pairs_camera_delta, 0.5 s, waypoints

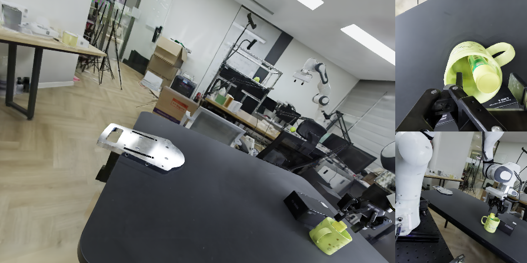R 513 321 559, -48 80 35, -85 -53 6, 58. Camera 318, 48 -80 -35

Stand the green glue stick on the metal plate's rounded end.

position x=-7 y=+10 z=+9 rotation rx=-0.1 ry=-1.4 rz=-0.4 grip=+1
